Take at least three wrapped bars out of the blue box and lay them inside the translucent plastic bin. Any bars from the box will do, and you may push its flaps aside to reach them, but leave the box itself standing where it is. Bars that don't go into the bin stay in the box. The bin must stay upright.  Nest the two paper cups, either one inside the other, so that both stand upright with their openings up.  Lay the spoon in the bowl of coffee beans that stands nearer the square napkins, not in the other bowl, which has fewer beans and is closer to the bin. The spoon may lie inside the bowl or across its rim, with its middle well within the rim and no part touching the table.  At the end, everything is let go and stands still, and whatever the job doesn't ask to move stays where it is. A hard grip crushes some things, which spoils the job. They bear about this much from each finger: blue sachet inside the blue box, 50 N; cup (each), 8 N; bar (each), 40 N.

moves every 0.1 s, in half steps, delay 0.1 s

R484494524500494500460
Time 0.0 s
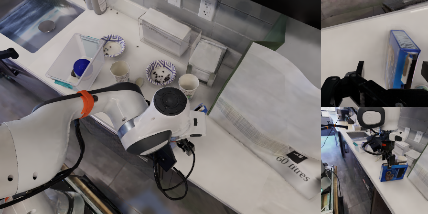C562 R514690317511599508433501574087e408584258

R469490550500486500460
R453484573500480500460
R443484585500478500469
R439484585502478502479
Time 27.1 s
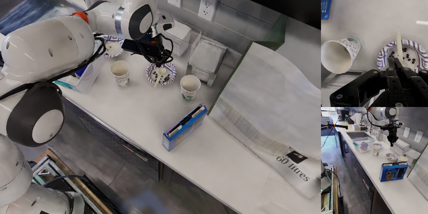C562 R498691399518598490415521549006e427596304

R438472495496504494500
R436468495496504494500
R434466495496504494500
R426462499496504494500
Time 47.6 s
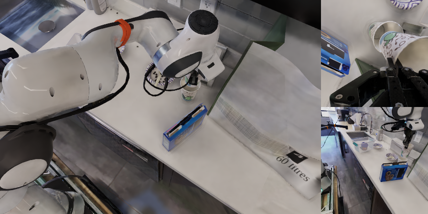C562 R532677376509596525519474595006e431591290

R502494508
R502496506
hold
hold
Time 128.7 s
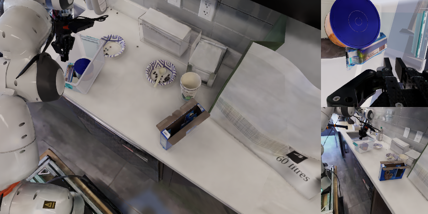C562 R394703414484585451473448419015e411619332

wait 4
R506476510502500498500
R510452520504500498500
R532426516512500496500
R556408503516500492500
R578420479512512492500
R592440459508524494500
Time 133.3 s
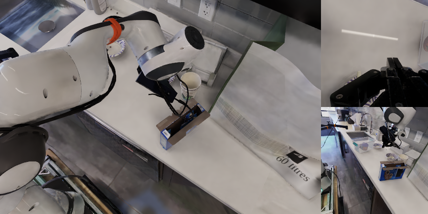C562 R486688373459589517418455536005e428589286

R542484475500536502494
R550484469502540502514
R558484467502544502500
R544484475502536500500
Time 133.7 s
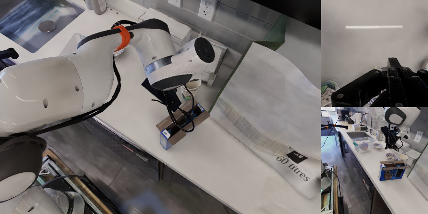C562 R496687368463589526428455553012e429589284

R552484471502540502493
R558482469500542502486
R548484475500536502489
R554486469500524502500
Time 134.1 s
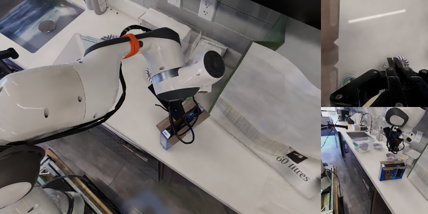C562 R506687363469589532439455565005e429589282

R560486467502514502500
R564488471502508500500
R576490471
R582494473
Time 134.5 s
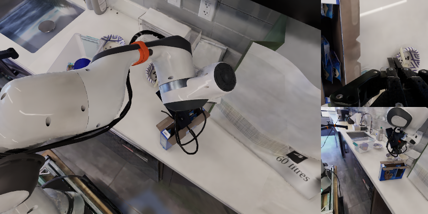C562 R514686356472589535444455569005e431589281

R568498481
R564504485500496504494
R556506489500494504514
R550506491500494504500
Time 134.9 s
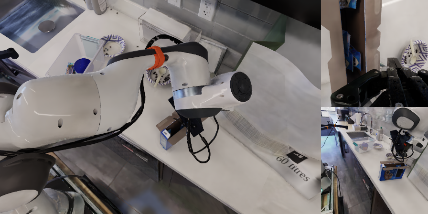C562 R523687352473589535444455570002e435591283

R538502496500494504500
R530506498500494504493
R524508502500494504486
R520508504500494504489
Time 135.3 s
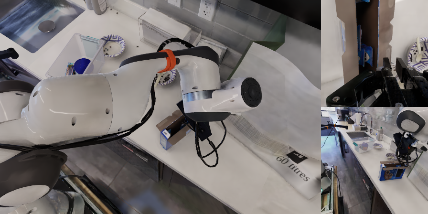C562 R527689350472589535444455570011e439593285

R518508504500494504500
R516508504
R516508502
R516506502
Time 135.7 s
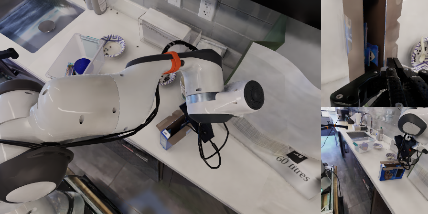C562 R529692349472590535444455570005e441594287

R514502504
R510498506
R508494508
R506492508
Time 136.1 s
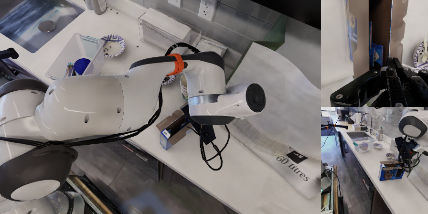C562 R530693348472589534444455570005e442595287

R506490508
R504490508
R504492506
R504496504
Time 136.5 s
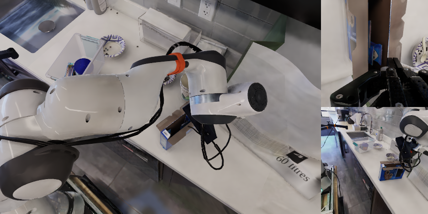C562 R531693349471589535443455569005e443595288

hold
hold
hold
hold
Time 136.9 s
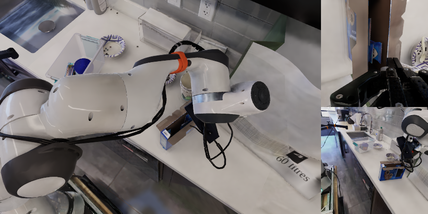C562 R532692349470589534443454568005e444596289

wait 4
R498520500500504500494
R498540500500504500514
R498542498
R500550498
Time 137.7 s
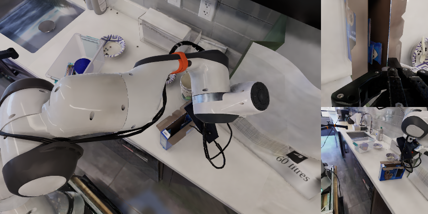C562 R531694350469589534444454568007e444596289

R502550500500504496493
R502540500500502496486
R500536502500502496489
R498532502
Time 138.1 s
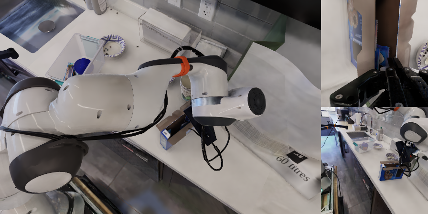C562 R531699349469589534444454569006e445598291

R500524504
R496520506
R494516508
R492514510
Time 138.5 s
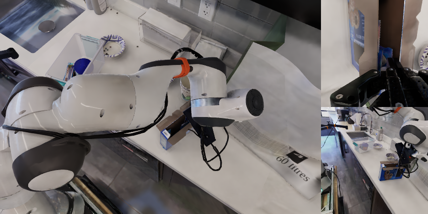C562 R531702350469589534445454569005e446598291

R492514512
R494516508
R496518506500502494494
R496520504498502492514
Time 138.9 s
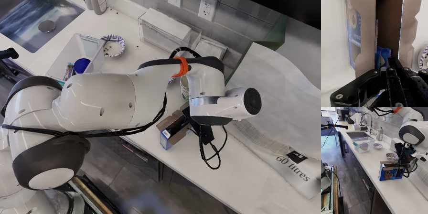C562 R530703351469589534444454569004e446598292

R498522502498502492500
R496518502498502494500
R496514500498502494494
R494516498498502496492
